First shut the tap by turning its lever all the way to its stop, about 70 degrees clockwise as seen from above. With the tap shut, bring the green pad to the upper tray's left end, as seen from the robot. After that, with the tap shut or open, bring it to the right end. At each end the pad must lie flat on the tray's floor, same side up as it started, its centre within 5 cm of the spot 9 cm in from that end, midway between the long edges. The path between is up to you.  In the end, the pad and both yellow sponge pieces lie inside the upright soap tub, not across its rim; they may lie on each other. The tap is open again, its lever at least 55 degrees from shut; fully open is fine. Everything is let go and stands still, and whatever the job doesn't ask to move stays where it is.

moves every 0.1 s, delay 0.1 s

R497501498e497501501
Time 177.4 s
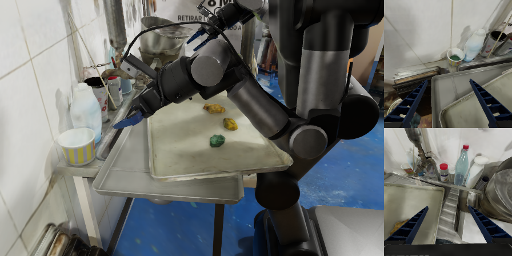C531 R496593573420556478472498596101e604571556 L453595423421557522526499596101e559591396

R489503492497499499500e490503503
R477505482494498498500e478505506
R467507474493497496500e468507508
R459506466493496495500e458506509
R453504460493495494500e450504510
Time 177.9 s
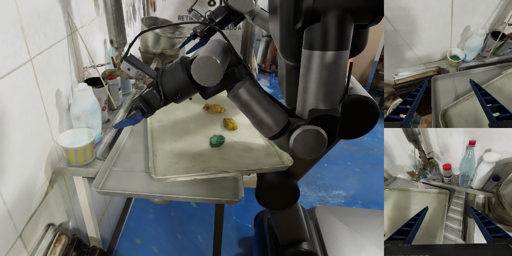C531 R484596563425559471470510595101e592572559 L453595423421557522526499596101e559591396

R451501456494495492500e444500509
R450498456497496491500e441495508
R451494458500497492500e440489506
R453491463503498492500e441484504
R456487470506500492500e442479502
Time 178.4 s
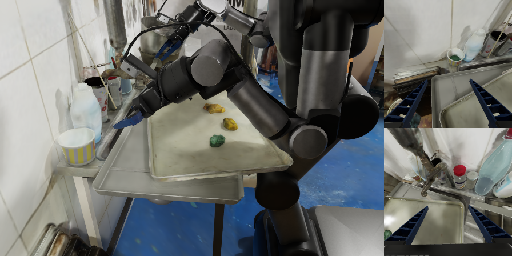C531 R459597542437569465470520593101e565569562 L453595423421557522526499596101e559591396

R459482478509503494500e447474500
R463479485510505496500e454472499
R468478493510506498500e461472498
R472477499510506499500e468473498
R477479502509506500500e474476497
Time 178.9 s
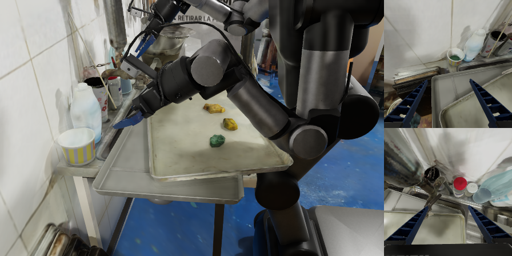C531 R442588537440579483481507598101e543558562 L453595423421557522526499596101e559591396

R483482503507505501500e482482498
R491489502504503501500e490489499
R496495502e496495500
R499499502
hold
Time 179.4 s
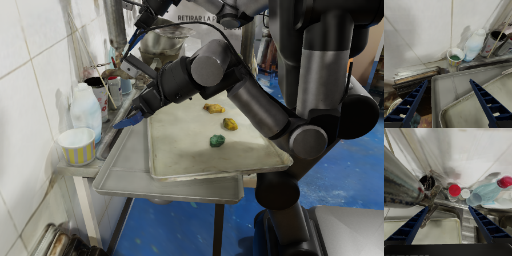C531 R437583537439579491486500599101e536552561 L453595423421557522526499596101e559591396

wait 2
R496507500
R492515499
R491520497
R491520497e497496500
R493518498e499495502
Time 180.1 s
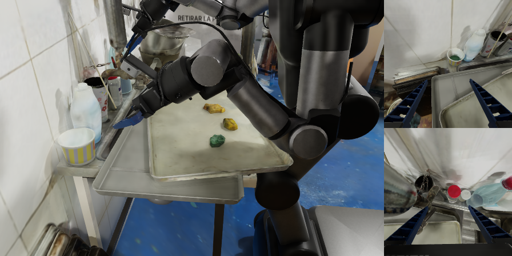C531 R433589537438578491486501599101e536553560 L453595423421557522526499596101e559591396

R496515502
R498514501
R500516499
R505512504
R508507508
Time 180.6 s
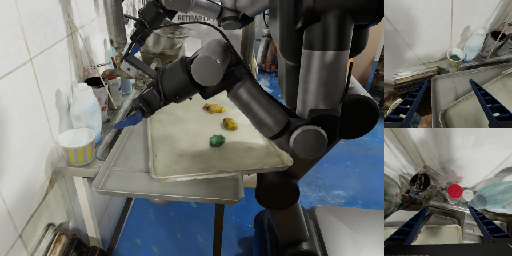C531 R432596538438578492486500599101e537553560 L453595423421557522526499596101e559591396

R510504511
R511505512e511496512
R512505511e512496512
R513505511
R514505508
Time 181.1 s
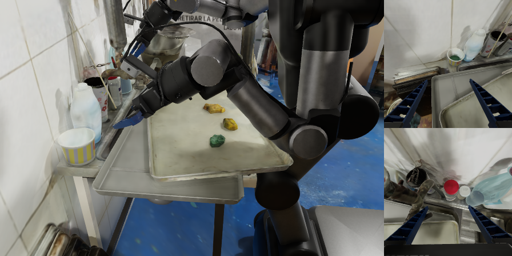C531 R437597543438578491486500599101e542552565 L453595423421557522526499596101e559591396

R515505507
R516505506
R516505505
R514505503
R512505501
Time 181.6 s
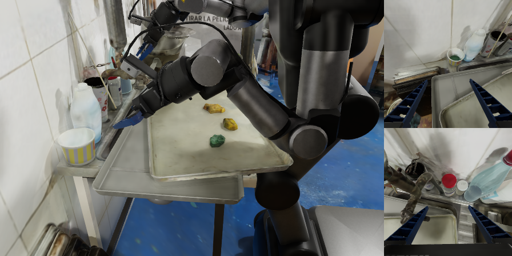C531 R444598545438578492486500599101e547553568 L453595423421557522526499596101e559591396

R511504500
R511504501
R505495501
R500486501
R506478498500498499500
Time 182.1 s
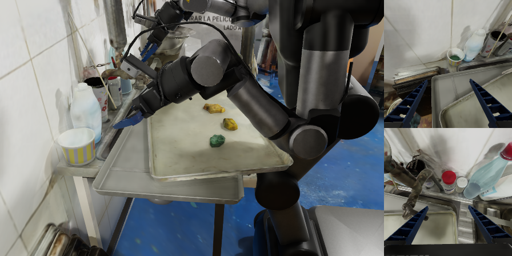C531 R447596545439579492486500599101e551551571 L453595423421557522526499596101e559591396

R512473498
R524473496500496501500
R533473495500494500500e525473521
R536474496501495500500e527468522
R535473497502495501500
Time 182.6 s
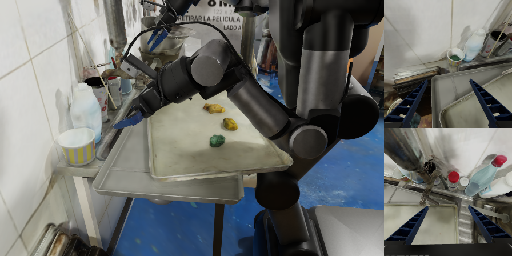C531 R459581542440579487479500598101e557542577 L453595423421557522526499596101e559591396

R529480497501496500500
R521485499500497500500
R511493499
R503498500e503492502
Re501494501
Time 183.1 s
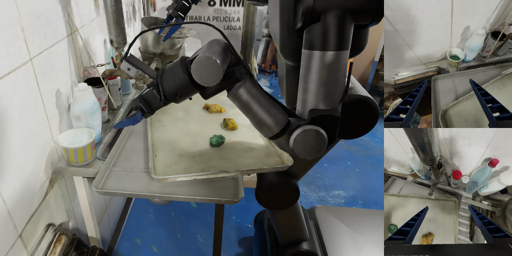C531 R468575541440578484475500597101e565535582 L453595423421557522526499596101e559591396

hold
hold
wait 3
L503502507499503500500e500500499
L511508527497512499500e501500497
L524516551494523497500e502499493
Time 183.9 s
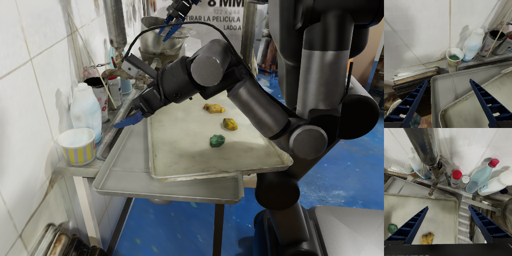C531 R468575541440579484474500597101e565533582 L455596427423558527534501594101e559591395

L540525569491532496500e503498490
L559532578491540496500e505498488
L579537579492544495500e508497486
L593538571493545494500e508497486
L602535559495545494500e507497486
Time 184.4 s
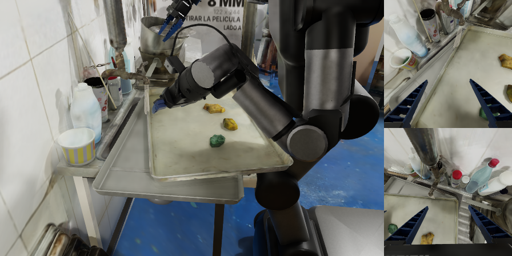C531 R468575541440579484474500597101e565533582 L488612467462569562589508546101e561590389

L603530542497541494500e508496486
L594524528498534494500e507496488
L575516516499525494500e505497491
L547509507500515496500e504498494
L518504501500506499500e503499497
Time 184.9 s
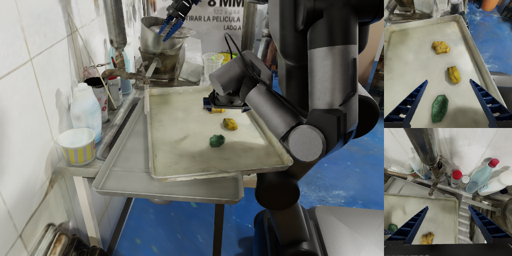C531 R468575541440579484474500597101e565533582 L530622481505572569600501492101e564588385

L504501500
hold
hold
hold
L501509507500496499473
L502518514500491499473
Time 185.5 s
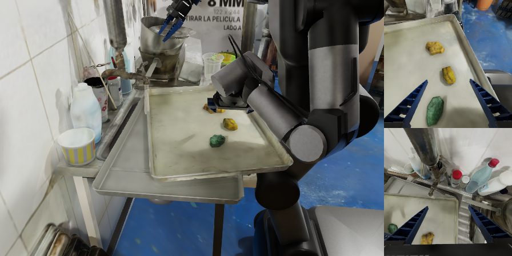C531 R468575541440579484474500597101e565533582 L530624481504572569600501493089e565588384

L504521516500493499486e507501502
L504518513500496499500e497500498
L500515508
L501511507
L500509506
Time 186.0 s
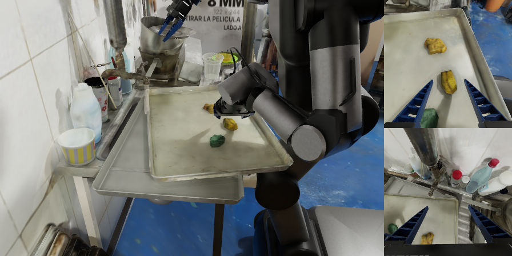C531 R468575541440579484474500597101e565533582 L532632487499572569600500501075e567589386

L500508504
L499507503e494499497
L499504503e493499496
L499504501
L500505501
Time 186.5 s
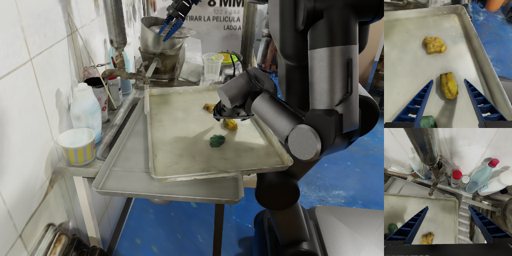C531 R468575541440579484474500597101e565533582 L532635489499572569600500501075e566589387

L500507500
L500506500
L500504500
hold
hold
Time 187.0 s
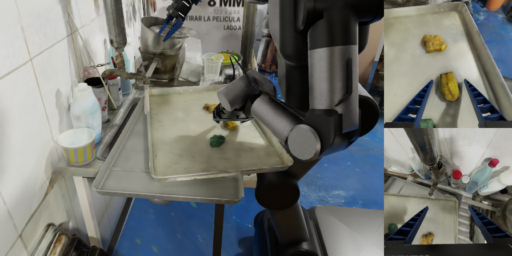C531 R468575541440579484474500597101e565533582 L531638489499572569600500501075e566589387

hold
hold
L500500500500500500460
L500500500500500500460
L500500500500500500460
L500500500500500500476
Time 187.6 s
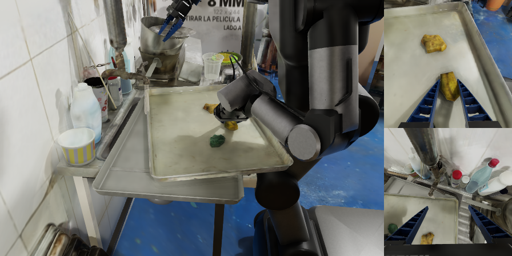C531 R468575541440579484474500597101e565533582 L531638489499572569600500501031e566589387

L500500500500500500487
L500500500500500500487
L500500500500500500487
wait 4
L499486500
L498473500
L482465496501496501490
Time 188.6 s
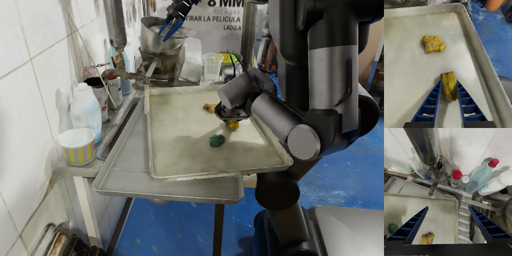C531 R468575541440579484474500597101e565533582 L532633489500572569600499501031e564589386

L470464491501492501490
L464477488500490501490e479496491
L464490488500490501490e480495489
L466496487499491502490
L466496488500491501490
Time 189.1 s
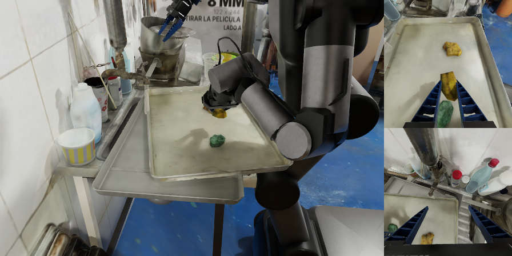C531 R468575541440579484474500597101e565533582 L516623483488572568598500517031e557588384

L465496487500490500490
L465497486500490500490e485495493
L466497487499491500490e483494492
L464497486499491501490
L466496488500491501490
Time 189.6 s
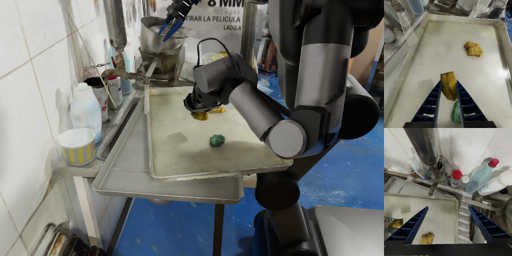C531 R468575541440579484474500597101e565533582 L499622477477573565594499534031e552586382

L466497487500490500490
L465496487500490500490
L466496488500491500490e483494497
L466496488500491500490e482493496
L465496487499491501490
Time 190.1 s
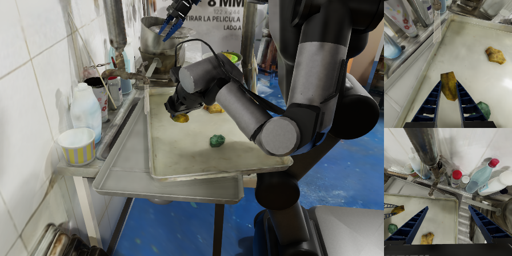C531 R468575541440579484474500597101e565533582 L482621470467573560587499549031e546585383

L466495487499491501490
L466495488500490501490
L465495487500490500490
L466496488500491500490e483494502
L466495488500491501490
